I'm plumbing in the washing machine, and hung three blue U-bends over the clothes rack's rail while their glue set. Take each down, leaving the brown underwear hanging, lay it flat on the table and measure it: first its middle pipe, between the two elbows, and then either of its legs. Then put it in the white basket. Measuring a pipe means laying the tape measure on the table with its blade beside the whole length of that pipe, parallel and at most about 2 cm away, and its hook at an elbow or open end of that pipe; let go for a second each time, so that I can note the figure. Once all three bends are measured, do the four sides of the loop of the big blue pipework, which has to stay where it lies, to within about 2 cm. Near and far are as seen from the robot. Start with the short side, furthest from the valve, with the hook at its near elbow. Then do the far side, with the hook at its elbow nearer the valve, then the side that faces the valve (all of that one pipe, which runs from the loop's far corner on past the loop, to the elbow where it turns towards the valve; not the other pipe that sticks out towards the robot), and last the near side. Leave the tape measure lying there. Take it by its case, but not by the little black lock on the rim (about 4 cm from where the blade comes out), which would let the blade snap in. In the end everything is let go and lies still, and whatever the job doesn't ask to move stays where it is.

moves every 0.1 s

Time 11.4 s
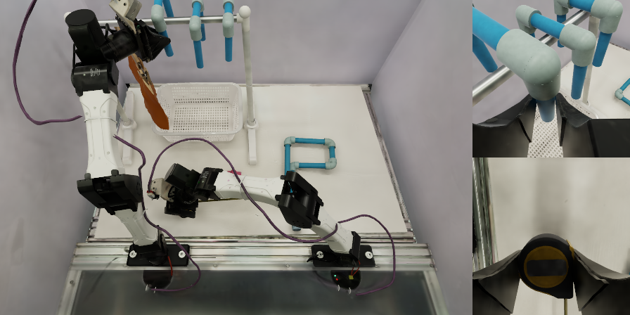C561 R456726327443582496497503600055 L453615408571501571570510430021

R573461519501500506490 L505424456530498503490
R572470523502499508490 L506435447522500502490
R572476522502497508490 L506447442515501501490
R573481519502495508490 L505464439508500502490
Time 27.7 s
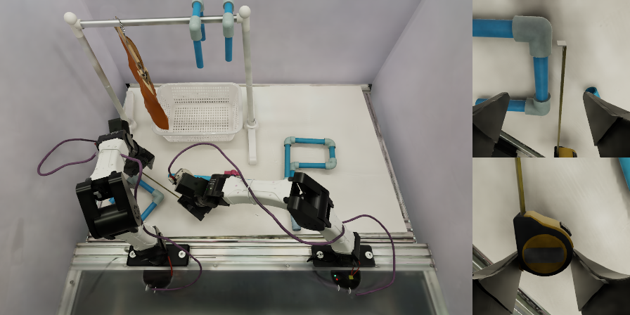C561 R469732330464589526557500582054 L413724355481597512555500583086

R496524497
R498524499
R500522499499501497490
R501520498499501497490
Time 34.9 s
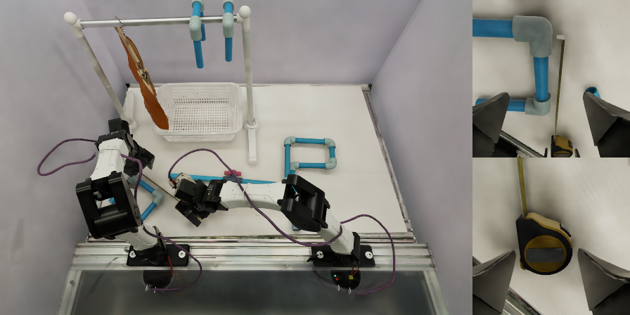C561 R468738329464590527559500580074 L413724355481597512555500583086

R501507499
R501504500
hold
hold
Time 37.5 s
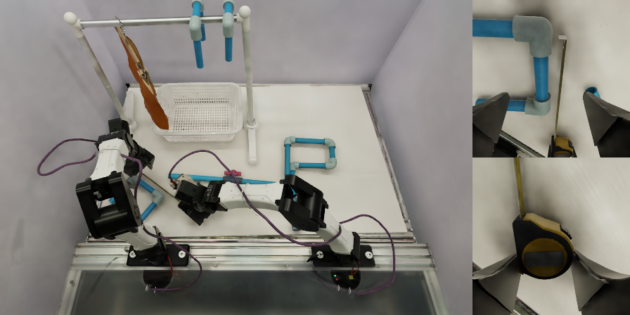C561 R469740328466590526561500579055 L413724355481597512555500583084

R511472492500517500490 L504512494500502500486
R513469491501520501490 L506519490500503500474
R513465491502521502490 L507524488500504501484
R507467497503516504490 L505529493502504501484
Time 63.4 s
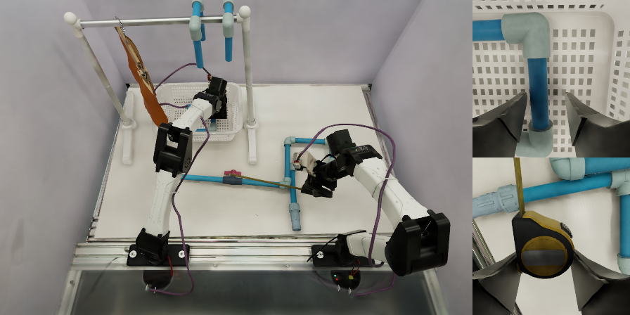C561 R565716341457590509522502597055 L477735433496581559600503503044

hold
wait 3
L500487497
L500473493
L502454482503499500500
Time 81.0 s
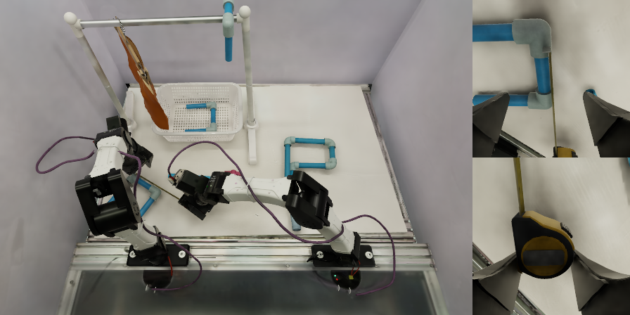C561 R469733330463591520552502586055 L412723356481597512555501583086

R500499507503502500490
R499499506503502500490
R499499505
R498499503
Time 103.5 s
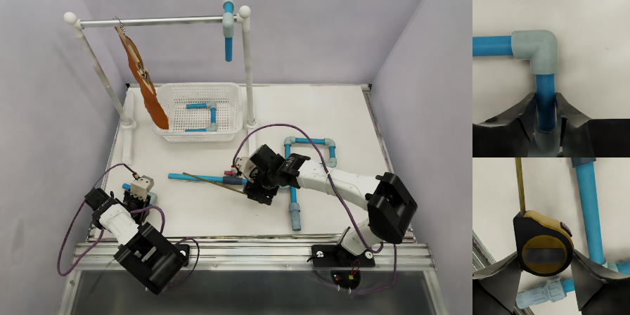C561 R523722339462591514535501594055 L418737330523579557592502461021

R566484506502490504490 L504473501
R567485504501489503490 L513456506500498499490
R568487502500488502490 L520442512501497498490
R567488500499488501490 L536442523504495499490
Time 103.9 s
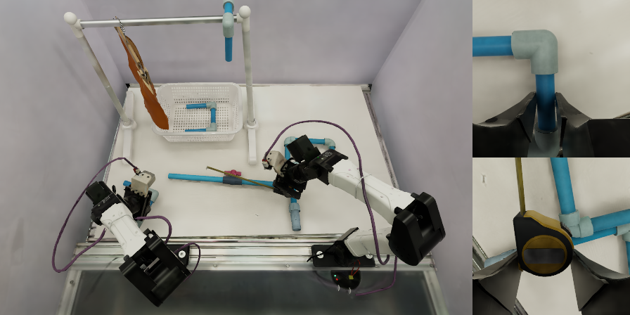C561 R546718343460590515533499594055 L422728331523580556592501460021

R566490497499487501490 L549450527504490496490
R556492493498487502490 L559461529504486494490
R547493491498486502490 L556462534505480494490
R525494489498487503490 L550459543509474495490
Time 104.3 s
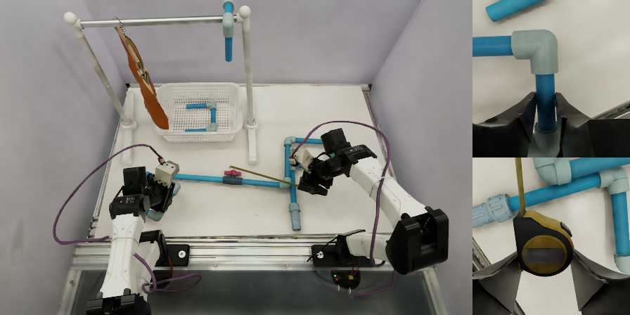C561 R565717344461591513530499595055 L443721334527581552590498456021

R508494489498488503490 L548453551513471495490
R496493491499491504490 L549448558517470495490
R494493493499494504490 L552445561519470493490
R494493495499496504490 L556443562521472492490
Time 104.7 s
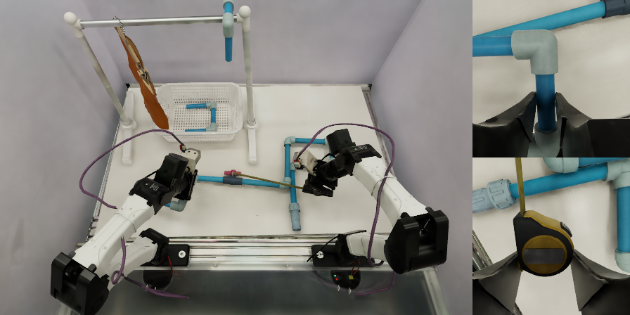C561 R567717343460591510524500597055 L460716343518582555595499470021

R494493495499496504490 L559442561522474491490
R494493496499497504490 L560442562522476490490
R496493498500498503490 L560440564522478490490
R497493501 L549444573523480491490
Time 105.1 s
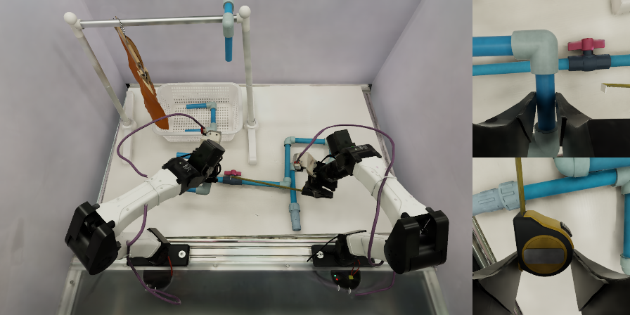C561 R566717340457590506521503598055 L479709356509577563599500485021

R498494503 L539449579524482493490
R499496504 L519455585525486495490
R500499503 L505459589525489497490
L493459592525491498490
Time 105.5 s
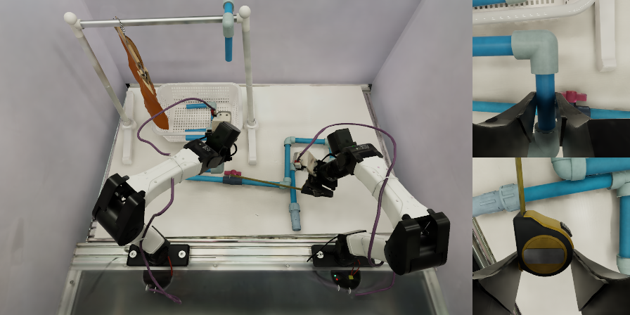C561 R565715341456590507521502598055 L485707376502570572600501497021

L488458593526494500490
L493457583525497500490
L496456573524499500490
L503455552521500499490
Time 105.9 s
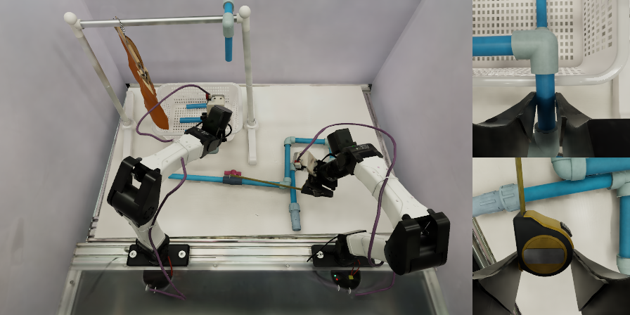C561 R565715341456590507521502598055 L479708396495562578600504503021

L507454536518501498490
L509455524516501497490
L509456520515501497490
L508458518514500497490
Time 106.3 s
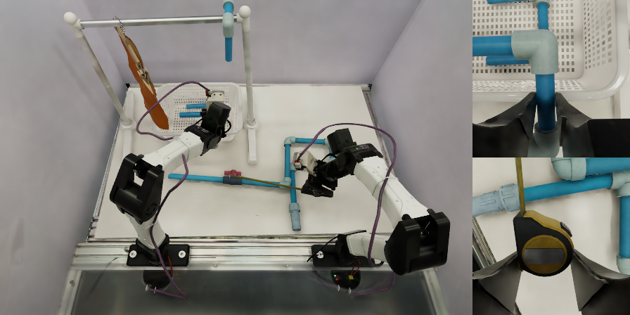C561 R565715341456590507521502598055 L479707400496559581600505502021

L508459517513500497490
L506462515512500497490
L504472510509499498490
L501483504506499499490
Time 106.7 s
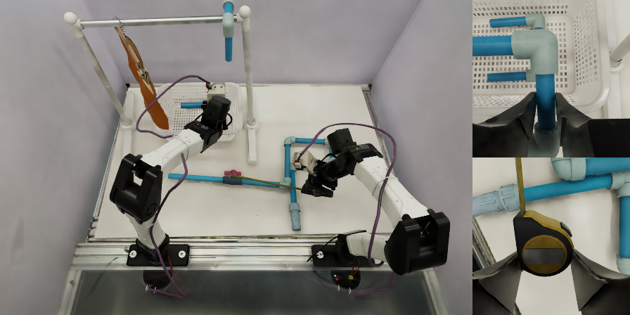C561 R565715341456590507521502598055 L481699404497551586600502502021

L500491500
L500494498
L500495498
L499497498
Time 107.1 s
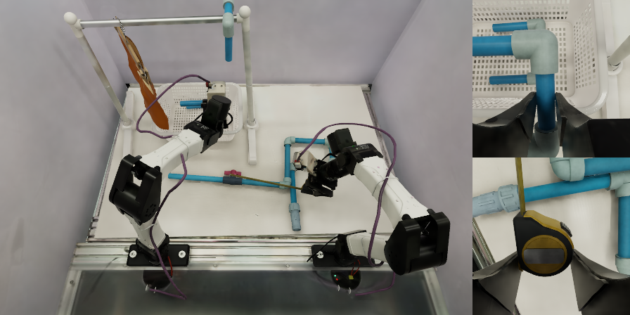C561 R565715341456589508521502598055 L481698404497549587600502502021

hold
L500503499
L500504499
L500504499
L500505499
L500505499
L500504499
L500504499
L500504499
L500504499
L500504499
L500504499
L499502511495505499490
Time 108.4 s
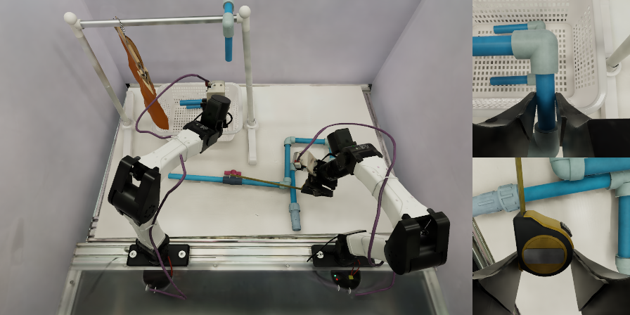C561 R566715342456590508521502598055 L481696404497549587600501502021

L498500523492510498490
L497497537488516496490
L495496546485520496490
L496505543482520497490
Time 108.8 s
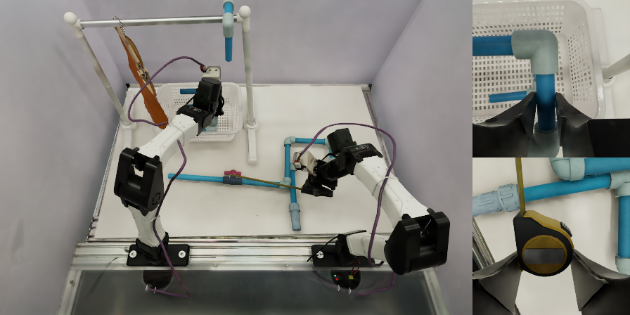C561 R566715342456590508521502598055 L479692417508554584600496493021

L500514536480520497490
L500533524479510500490
L496546516479500503490
L492556510479492505490
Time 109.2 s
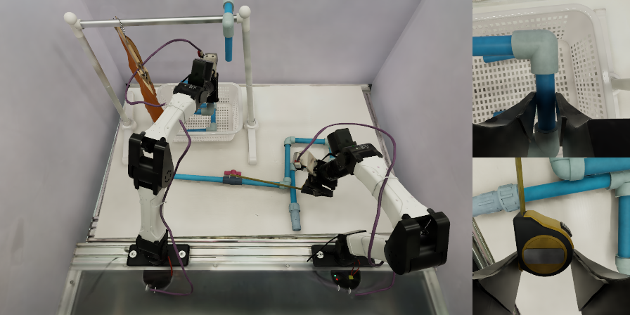C561 R566715342456590508521502598055 L477698429512565575599494488021

L486556511480486506490
L480556513483484507490
L475556512485483507490
L473558506487490507490
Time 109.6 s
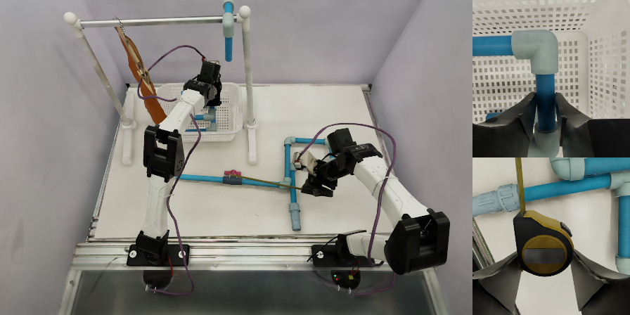C561 R566715342456590508521502598055 L475714433501575566600500499021

L472558502489496506490
L476549499492499505490
L481542499495500503490
L489531500497501502490
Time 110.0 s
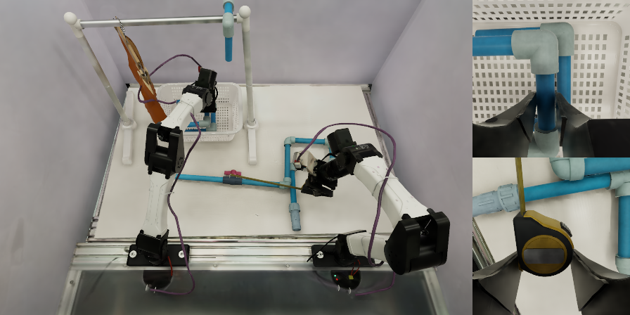C561 R566715342456590508521502598055 L469725433496579561600503503021

L494523501
L497516501498501501524
L497513500498501501524
L497514498497501501523
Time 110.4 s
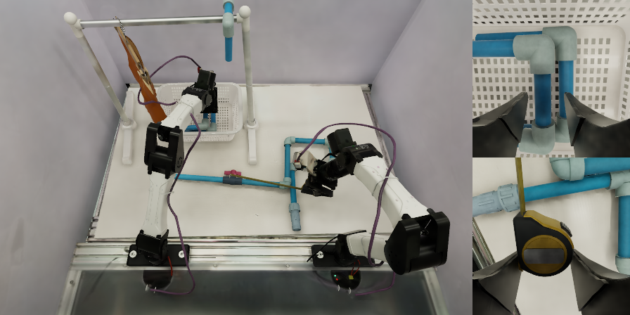C561 R566715342456590508521502598055 L468726435496578563600503502043

L496516496496501501500
L496517495495500501500
L497517494495500501500
L499515494495500501500
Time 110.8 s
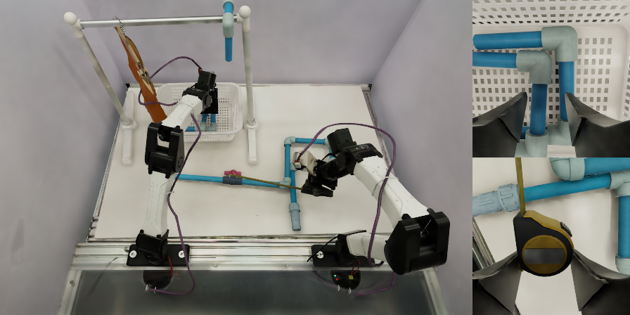C561 R566715342456590508521502598055 L468728435496579562600504502044

L499510495496500501500
L499504495
L499500496
L500498497
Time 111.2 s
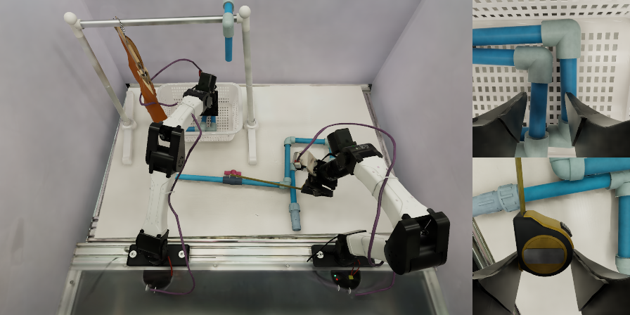C561 R566715342456590508521502598055 L468730434495580560600505502044

L500498498
L500498499
L500497501
L500496501
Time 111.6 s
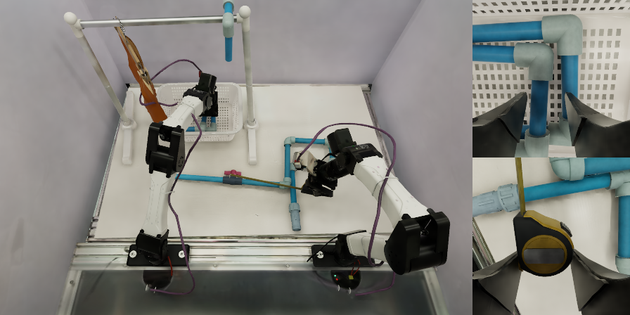C561 R566715342456590508521502598055 L468731433495581559600505502044

L501496502
L501496502
L501496502
L500496502
L500496502
L501496502
L501496502
L501496502
L500496502
L500496502
L500496502
L500497502
L501498501
hold
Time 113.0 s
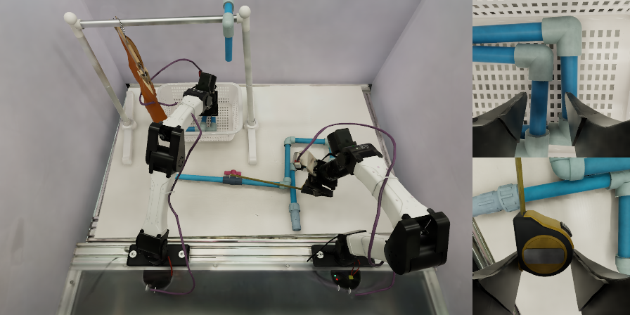C561 R566715342456590508521502598055 L468730433495581559600505502044

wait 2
L500486497
L500472494
L504457484503500500500
L508445475506500500500
L517441460512500500500
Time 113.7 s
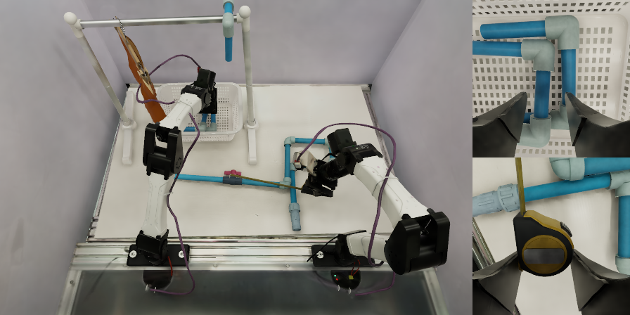C561 R566715342456590508521502598055 L468721430495579561600505502044

L527448448517500500500
L533457444520500500500
L535461450523500499500
L526452461523502496500
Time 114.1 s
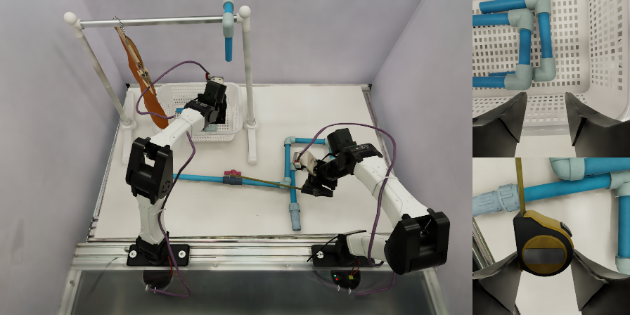C561 R566715342456590508521502598055 L478707410498570572600506496044

L517444467521505493500
L508434474518510490500
L505430476514515489500
L505432477512520490500
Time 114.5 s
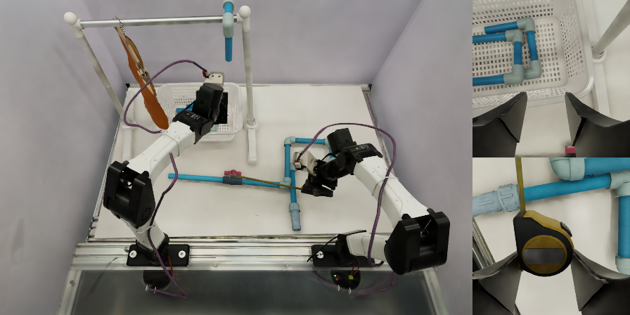C561 R566715342456590508521502598055 L481685401512554583599497487044

L506439476510523491500
L507442478511524492500
L509441480512525493500
L511436485517526492500
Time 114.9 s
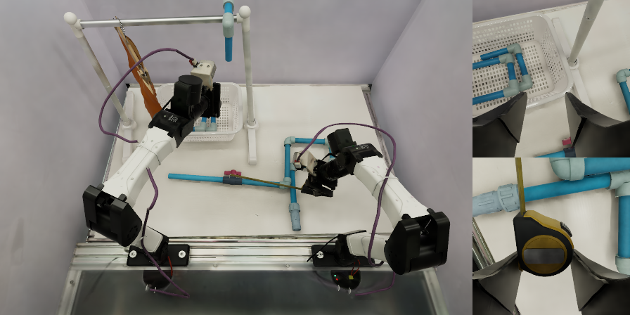C561 R566715342456590508521502598055 L481665396532541585594490469044

L512430489521525491500
L512431495524525490500
L514429501527525489500
L514435512530525489510
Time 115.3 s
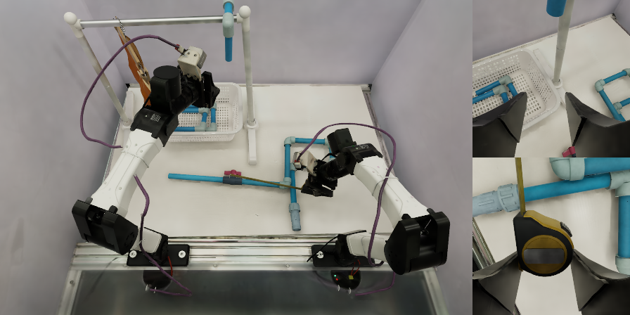C561 R566715342456590508521502598055 L481648395552521583586489450045

L514442519531525489510
L514454524529523491513
L514468527525521493507
L514479517518516495505
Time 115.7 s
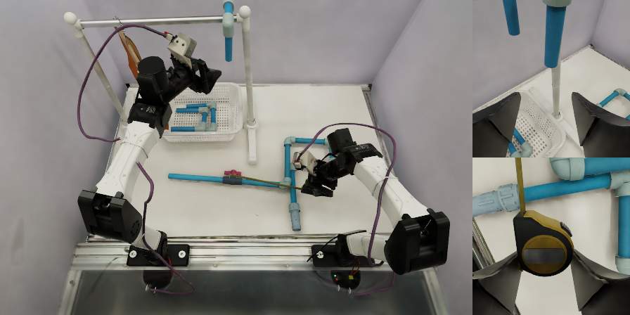C561 R566715342456590508521502598055 L482637404566498575575495434059

L511483507513511497500
L509484498509507497500
L506488498506505498500
L505493499504503498500
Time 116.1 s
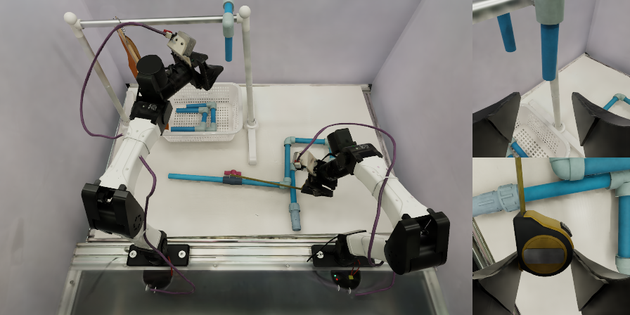C561 R566715342456590508521502598055 L484634404570491571571500429059

L504495500502503498500
L503497500
L501500501
L501503502
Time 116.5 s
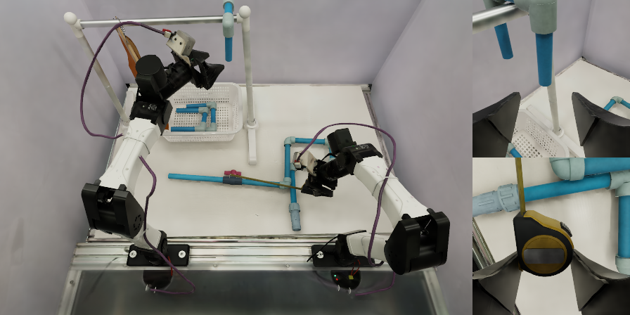C561 R566715342456590508521502598055 L485632404572488569569500428059

L501504503
L500504503
L500503502
hold
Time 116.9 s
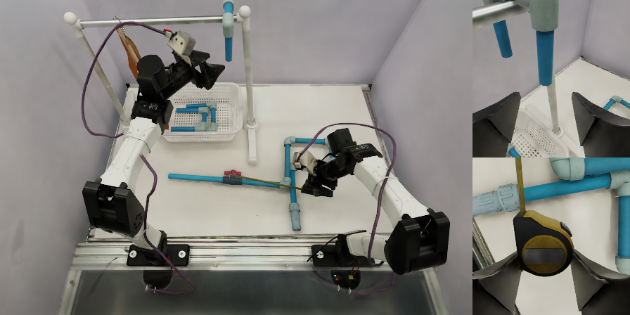C561 R566715342456590508521502598055 L485633404572488568569499428059

hold
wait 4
L508499508500499501496
L516497516
L524497526499499501492
